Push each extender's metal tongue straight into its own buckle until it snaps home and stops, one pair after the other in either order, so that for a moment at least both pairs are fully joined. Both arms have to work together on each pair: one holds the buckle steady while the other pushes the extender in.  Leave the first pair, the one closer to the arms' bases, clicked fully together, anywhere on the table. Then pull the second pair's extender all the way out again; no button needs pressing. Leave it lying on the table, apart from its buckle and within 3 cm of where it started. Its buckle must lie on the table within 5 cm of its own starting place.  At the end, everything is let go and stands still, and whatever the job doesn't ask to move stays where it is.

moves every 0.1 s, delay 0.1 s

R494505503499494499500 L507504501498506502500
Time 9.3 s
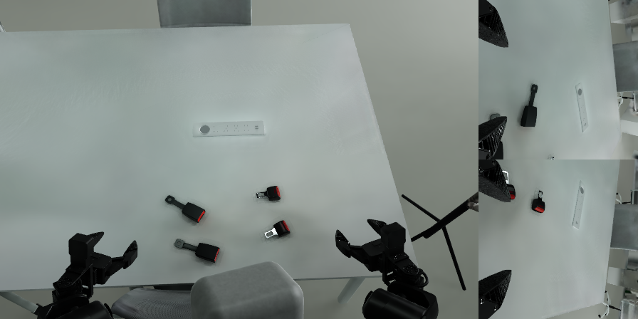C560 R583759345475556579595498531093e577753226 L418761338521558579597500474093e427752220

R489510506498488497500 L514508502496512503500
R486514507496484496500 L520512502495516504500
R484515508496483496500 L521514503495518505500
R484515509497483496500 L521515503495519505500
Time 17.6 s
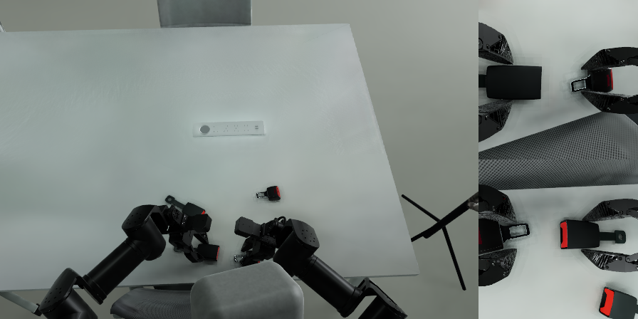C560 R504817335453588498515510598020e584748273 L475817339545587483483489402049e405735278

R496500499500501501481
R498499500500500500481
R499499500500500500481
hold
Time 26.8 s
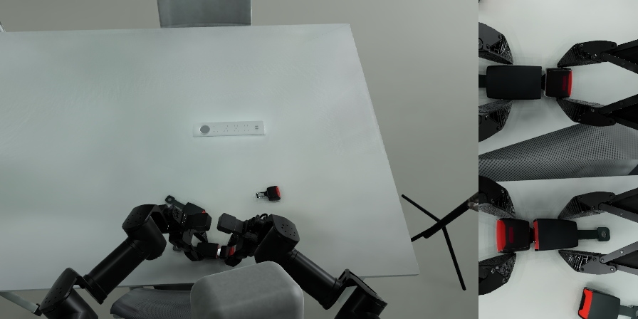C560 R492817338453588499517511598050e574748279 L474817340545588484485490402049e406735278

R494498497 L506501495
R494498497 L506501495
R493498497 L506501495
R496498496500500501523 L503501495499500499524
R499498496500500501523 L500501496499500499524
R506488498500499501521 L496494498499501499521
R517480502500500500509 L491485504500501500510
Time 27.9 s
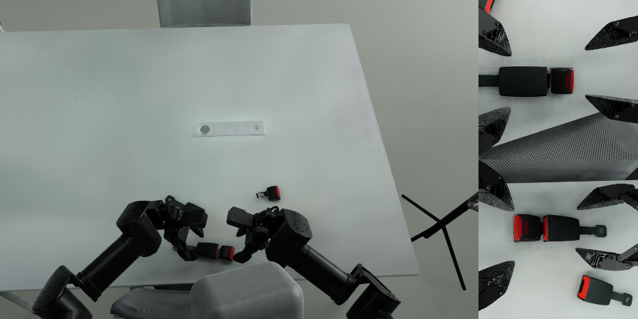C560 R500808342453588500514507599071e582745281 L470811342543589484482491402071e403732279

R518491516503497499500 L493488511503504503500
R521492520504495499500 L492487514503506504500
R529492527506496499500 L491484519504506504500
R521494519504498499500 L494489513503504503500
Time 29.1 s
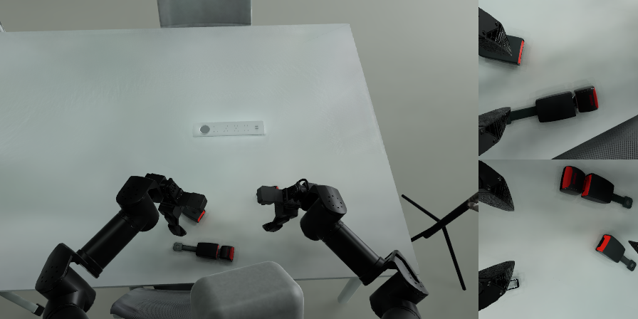C560 R525801369455589511497486599071e594734288 L461802361525596491462501407071e406724291

R520501521504498499500 L496498516502504503505
R521502525505496499500 L495500519503505504505
R526504527505497498500 L495499522504506504500
R520503520503498498500 L497499517503504503500
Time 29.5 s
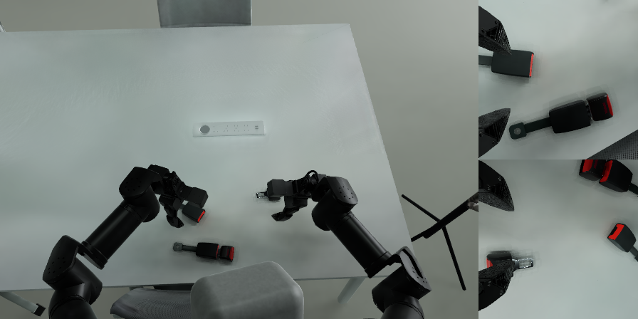C560 R531802377455588514493481598071e595732290 L460802367521598493457503410075e410723295

R516503516503498499500 L497500514502503502500
R514503515503498499500 L498500513502503502500
R514503514502499499500 L497500513502503502500
R510502512502499500500 L499500510502503502500
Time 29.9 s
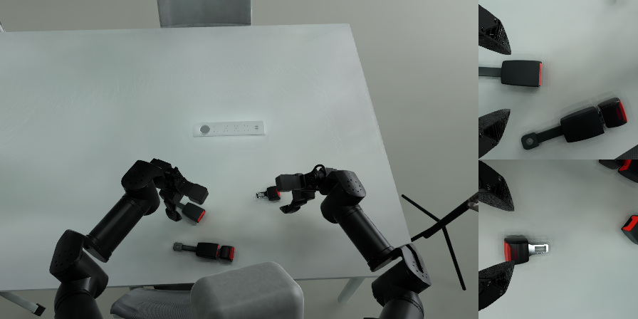C560 R538803385456588517490476597071e594729294 L458802373517598495452504412076e413721298

R508501510502499500500 L499500508502502502500
R507502507 L500500506
R505501505501499499500 L499499506501501501500
R504501505 L499499505
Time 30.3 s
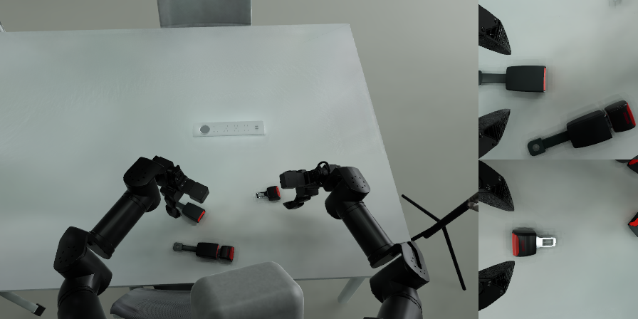C560 R541803388457588519488474596071e593728295 L458802376514599497450505413076e415720300

R504501505501499500500 L500499505501501501500
R504501504 L500500504
R505502504501499500500 L500499504501502500500
R502501503 L500499504
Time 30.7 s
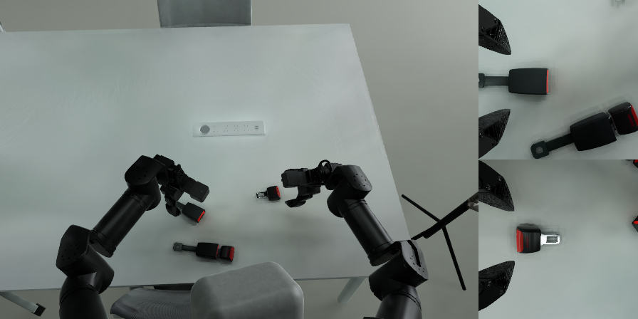C560 R542804390456588519487473595071e593727296 L458803377514599498449505414076e416720301

R502501501 L499499503
hold
hold
hold
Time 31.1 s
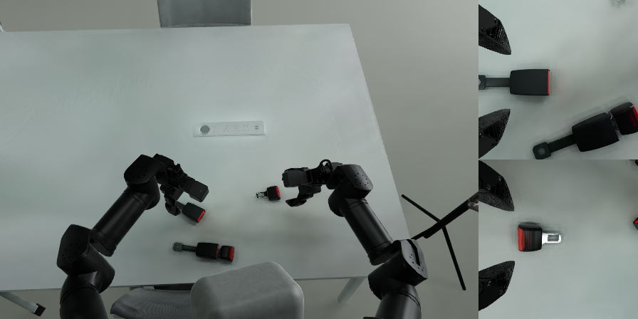C560 R542804391456588519487472595071e591727297 L457802378514599498448505415076e417720301

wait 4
R494506502501500500495 L503509498
R488513505502499500495 L505518496
R485519505 L505526494499499501500
R487522506502499500500 L504529495
R490520506 L504526497
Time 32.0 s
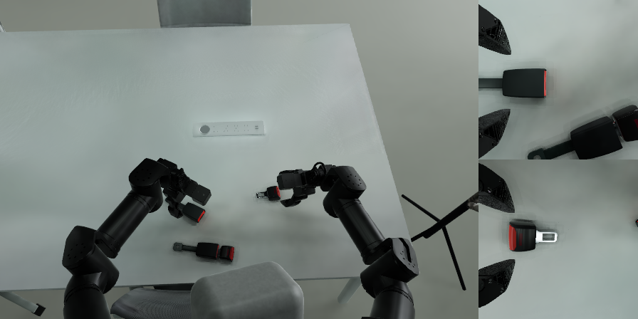C560 R537810393456587522485469594067e587728299 L459810377513599499449506414076e420721301

R491519504 L502523497
R494512504 L501516498
R496508502 L500511498
R499503502500501500460 L500505499500500500460
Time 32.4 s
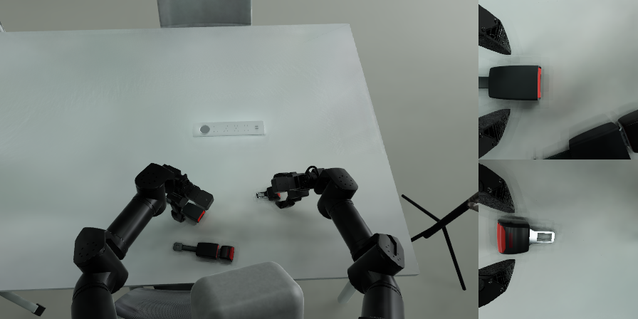C560 R535816394456587522485469594067e581728302 L460817377513599498449505414076e424723302

R499501501500500500460 L500503499500500500460
R500500500500500500460 L500501499500500500460
R500499500500500500460 L500501499500500500460
R500499500500500500460 L500501499500500500460
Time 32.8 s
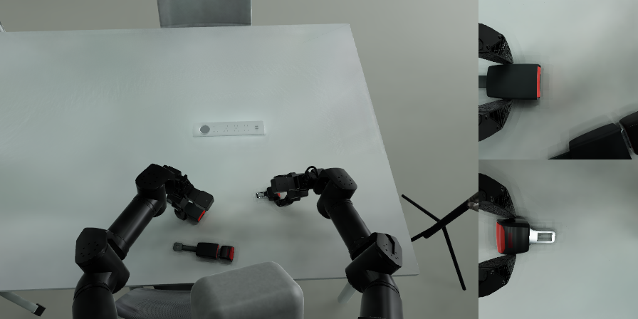C560 R534817394456587522485469594053e580728302 L460817377513599498449505414048e424723302

R501500500500500500460 L500501499500500500460
L500501499500500500460
R494497494500502500490 L501499499500498500490
R487493487500503500490 L501497498500496500490
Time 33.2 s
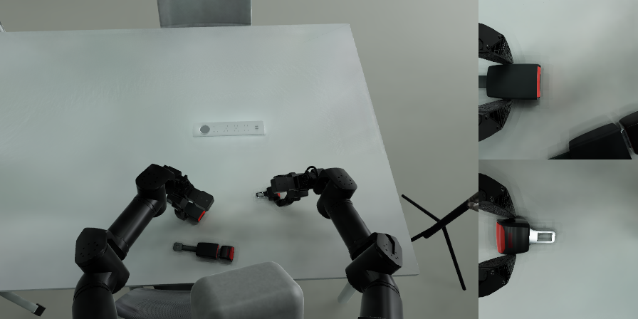C560 R535816394456587522486469594053e581728301 L460817377513599499450505414048e424723302

R476492478500504501490 L503496496500493500490
R472494474500506501490 L505496496500490499490
R474495475500505501490 L506495497500491499490
R474497475500506501490 L506496497500491499490
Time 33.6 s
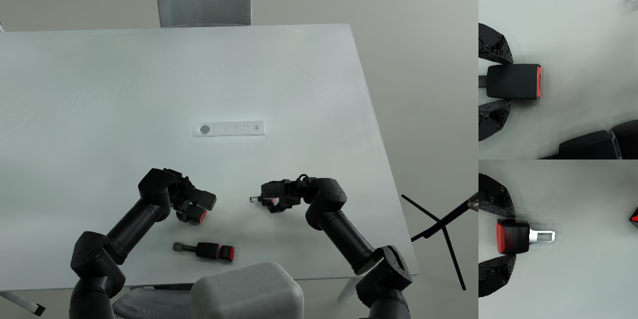C560 R526814385458587525495470595053e587735292 L461817375513599500461505408048e421726299

R475497476501508501490 L507496497500490499490
R473498476501506501490 L506497497500491499490
R473500476500506501490 L506498497500491500490
R474500478500506501490 L504499498500491500490
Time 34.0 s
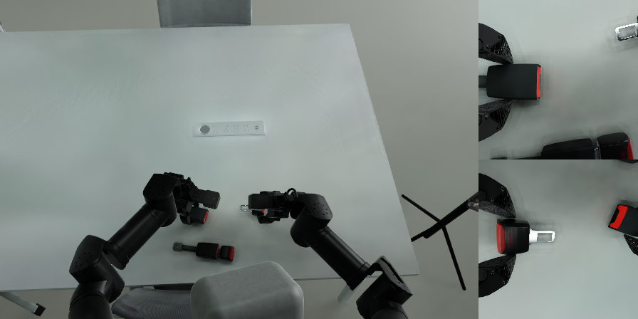C560 R518813377462587531506469595053e586741285 L463817373513599501474505404048e421728297

R475501479500504501490 L506499498501493499490
R481501485500503501490e488511489 L506498499501495499490
R485502490500502500490e488509492 L504499500500497499490
R487503492500502501490 L502499501500497500490
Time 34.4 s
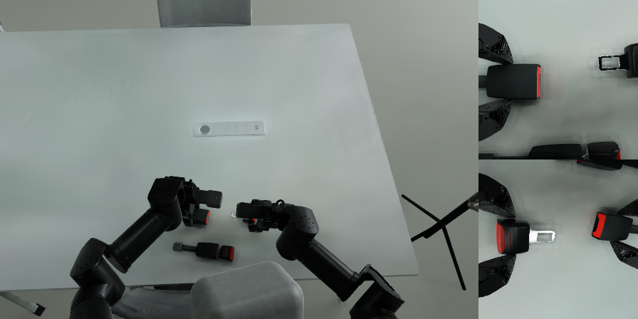C560 R511814370464587533511469594053e582744281 L464817372513599502481505402048e421730296

R488503493 L502499501
R490503494500501500490 L502500500
R492502496 L502500500500499499490
R492501496 L503501499
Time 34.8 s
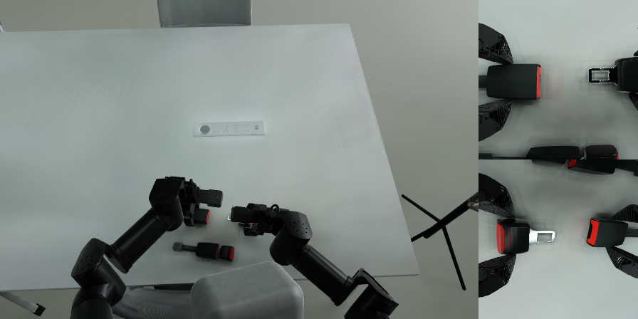C560 R508815368464587533513469594053e580746280 L464817372513599503483505402048e421730296

R494501496 L503501499
R493501496500501500490 L503501499500499500490
R493501497 L503501499
R493500498 L503501499
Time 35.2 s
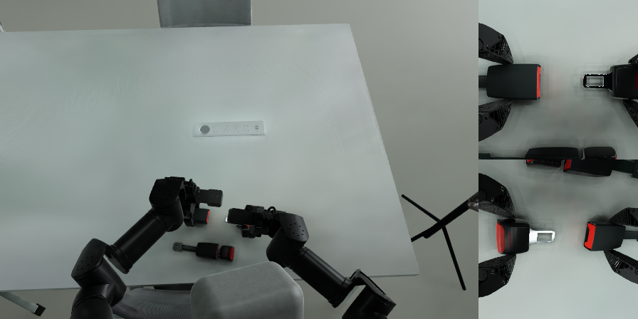C560 R506816367465587534513469594053e579747279 L464817372513599503485505401048e421730295

R497500499 L502501499
L502501498
L502501498
L502501499
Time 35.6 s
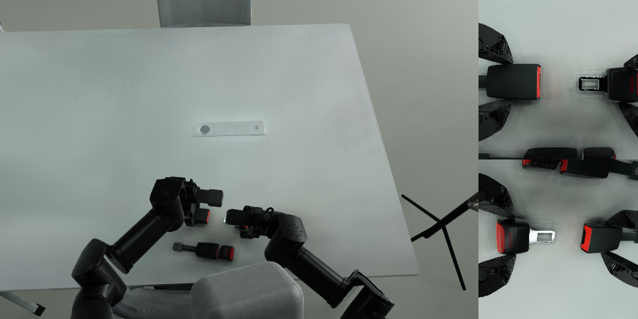C560 R505816366464587534513469594053e578747279 L465817372513599503485505401048e422730295

hold
hold
hold
hold
L500501499500499500514
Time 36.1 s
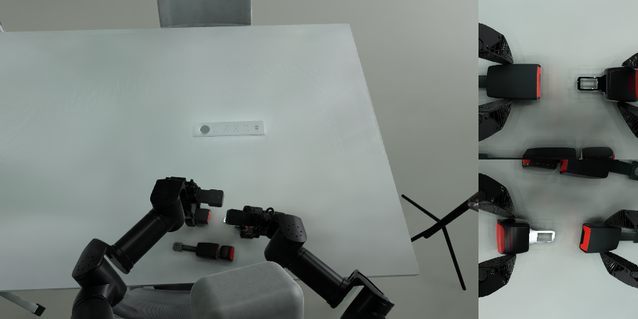C560 R505816366464587534513469594053e578747279 L465817372513599503485505401048e422730295

L500501499500499500514
L500501499500500500512
L500499501500500500506
L500498501
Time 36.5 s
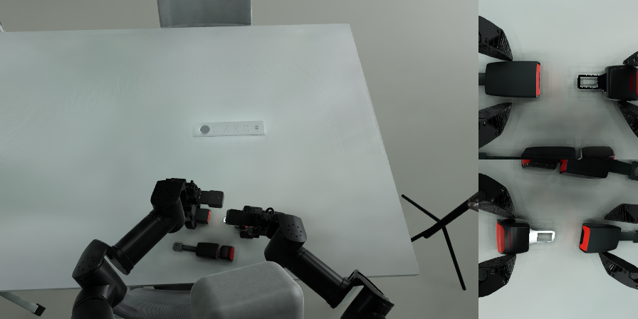C560 R505816366464587534513469594053e578747279 L465818372513599503485505401060e421731295

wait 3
R496497501 L500500500499501492500
R492495501 L501499500498501483500
R486495502 L493500502497499483500
R485496503 L492501502497499487500
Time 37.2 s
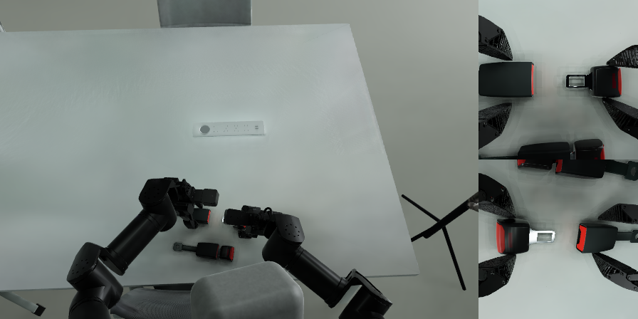C560 R503815366464587534514469594053e576747280 L467817371528596501484505401060e419730294

R487498503 L497501502498499490500
R492499503 L497501502499499493500
R494501503 L498501501499499493500
R495502502 L499500501499500493500
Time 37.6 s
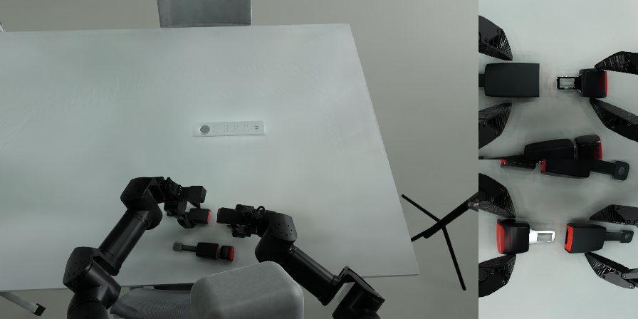C560 R498815367464587534513469594053e573747282 L466817372542591498484505401060e418730294

R495502502e500496507 L499501501499500493500
R495502502e501495508 L499500501499499493500
R497502503 L499499502499499494500
R497503502 L499500502500500494500
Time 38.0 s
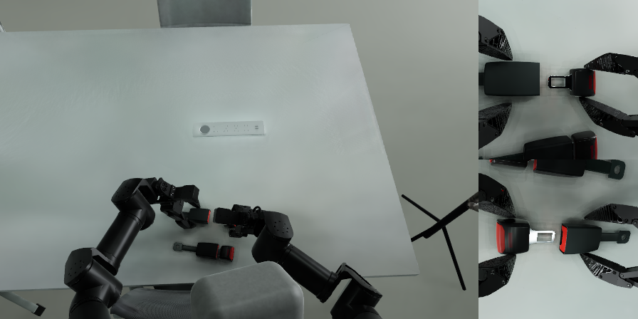C560 R495816368464587534513469594053e572746283 L466818371550586496485505401060e419730295

R497502501 L500500501500500496500
L498500501500499499460
L500499502500499500460
L500499501500499500460
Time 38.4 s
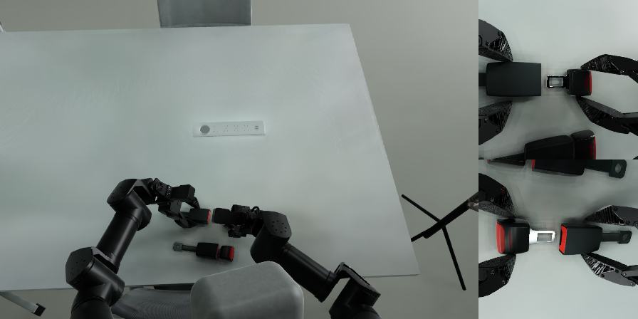C560 R495816368464587534514469594053e571746284 L466817372553585496485505401048e420729295

L500500501500500500460
L500500501500500500460
L500500500500500500460
hold
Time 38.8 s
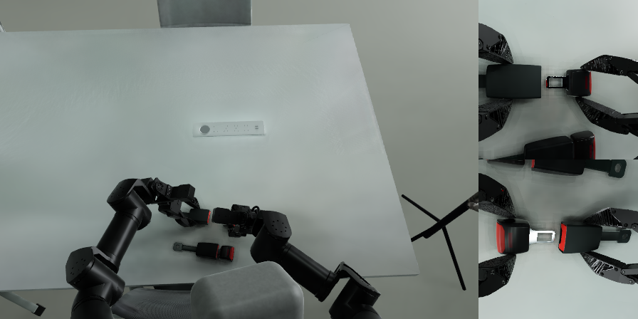C560 R495816368464587534513469594053e571746284 L466817372553585496485505401048e420729295

hold
hold
hold
R496499500
R491499500
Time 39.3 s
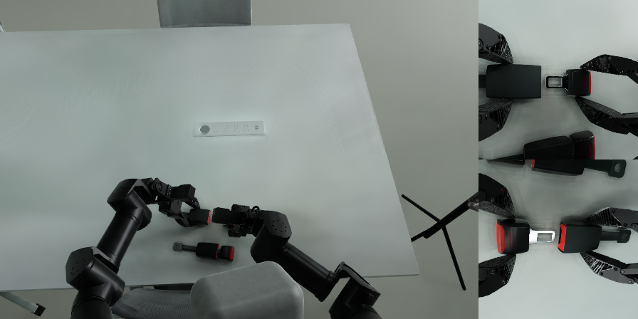C560 R494816368464587534513469594053e570746284 L466817372553585496485505401048e420729295

R485499501
R483500503
R489500503
R490499502 L501500500
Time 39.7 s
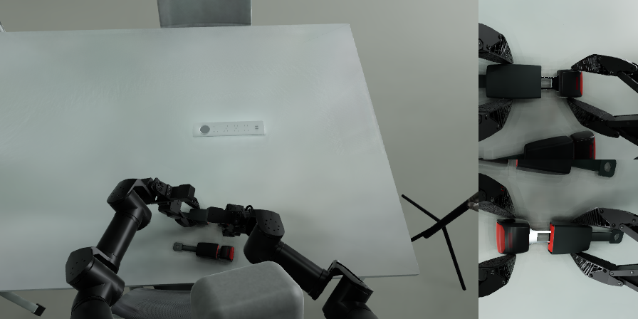C560 R489816368464587533513469594053e566745286 L466817372553585496485505401048e420729295

R490499503e495494509 L502500500
R489499502e496494510 L503500500
R492499502 L503500500
R492499502 L504500499
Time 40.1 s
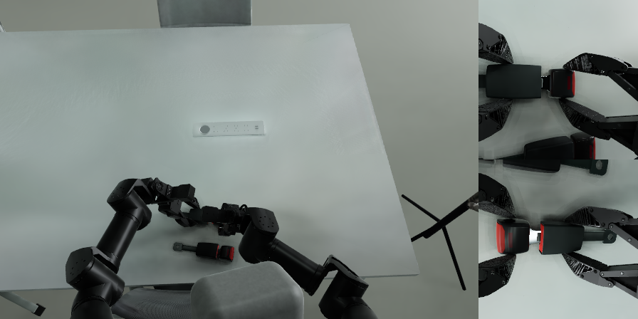C560 R486816369465587534514469594053e564744288 L466817372553585496485505401048e420729295

R491499501 L504500499
R491498501 L504500499
R490497500e498495507 L505500499
R491497501e499494508 L505500499
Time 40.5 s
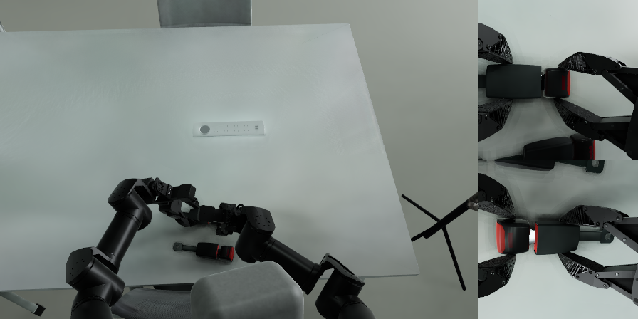C560 R484817370465587534514469594053e562743289 L466817372552585497485505401048e420730295

R492497501 L505500499
R492497500 L505500498
R492497499 L506500498
R493497499 L506500498
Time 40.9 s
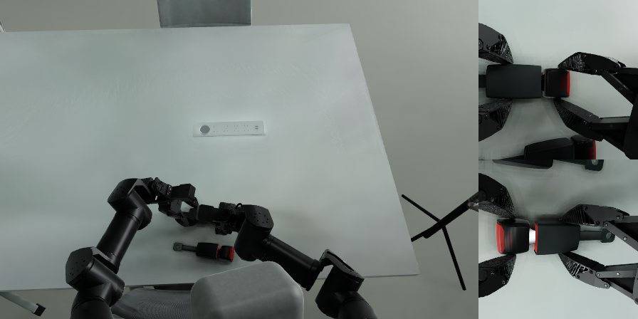C560 R484817370466588534514469594053e563742291 L466817372552585497486505401048e420729295

R493497499 L506500498
R493496499 L506500498
R493496499 L506500498
R493497499 L506500498
R493497499 L506500498
R501497497 L503500498
R510498496 L500500499
R517499494
R522500494 L496501500
R530501494 L494502500
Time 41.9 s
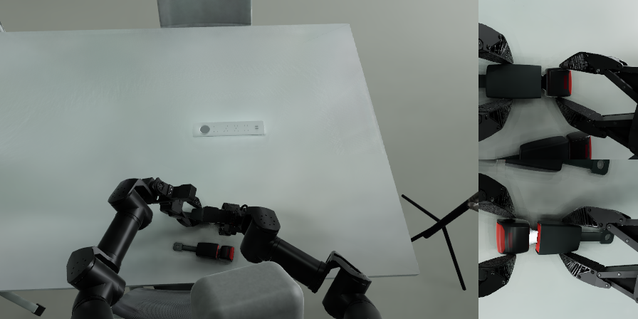C560 R488816369464587534513468594053e568743289 L467817372554584496484506401048e421730295

R533501493 L497501500
R535498501499499500490 L498498503500498500490
R534495509499497500490 L497496506500496500490
R532492515500497500490 L497495508500495500490
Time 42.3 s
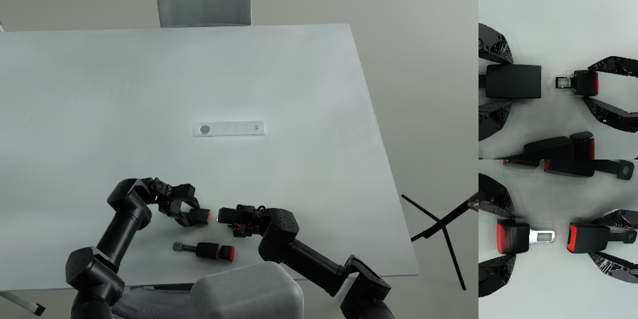C560 R502815369463587532511470595053e579742287 L466817372553585497487505401048e420730295

R531494518501496500490 L497495509500494500490
R531497520500494500490 L497496509501492499490
R532498521500494499490 L497497509501492499490
R533498524500494499490 L497498508500492500490
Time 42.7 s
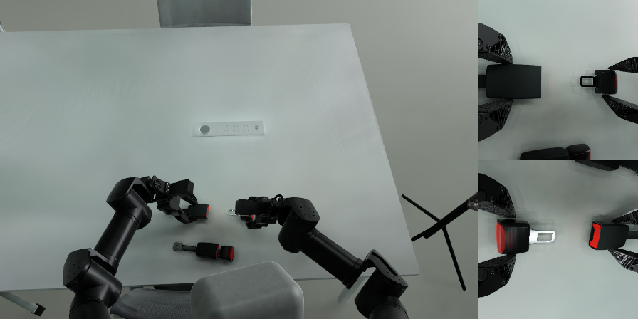C560 R511814375460587530504469595053e586738289 L465816375553585502496505400048e419730294

R531499524500493500490 L497498510500492500490
R533500524500494499490 L498498510501492499490
R533501524500495499490 L497500509500492499490
R531502524500494499490 L497501508500492500490
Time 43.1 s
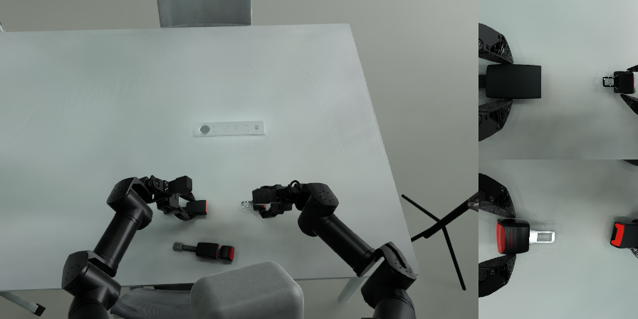C560 R522813384457587526494469595053e589732294 L463816379553585508507505400048e418731293

R530504523500494499490 L497500509500492500490
R525505520500496499490 L500501507500494499490
R523506517499498499490 L500502507500496499490
R514506509 L500503504
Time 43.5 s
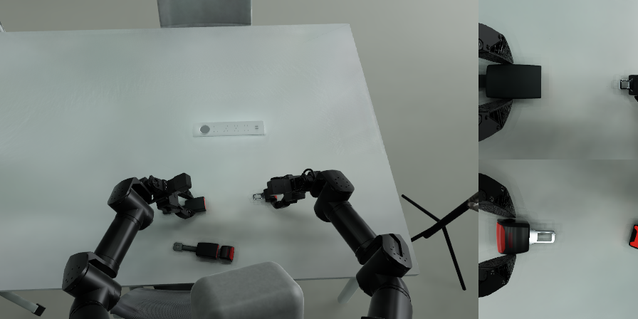C560 R533815393456587522485469594053e585727301 L462817382552585513517505402048e418731293

R506505504 L499501503
R499504499500499500515 L500500502501500500529
R499502500500499500515 L500500501501500500529
R501501500500500500513 L500500500500500500526
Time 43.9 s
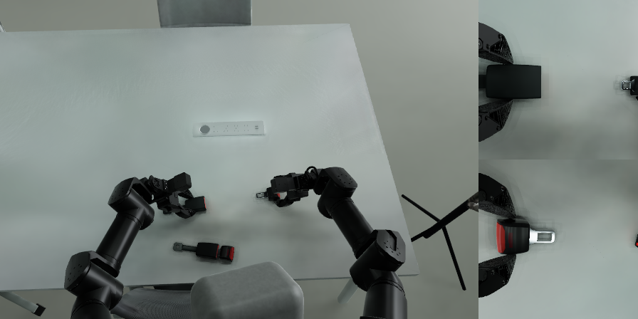C560 R535816394456587522485469594061e582726303 L462817382552584514517505402063e419731293

R501501500500500500506 L499500500500499500513
hold
R501502499
hold
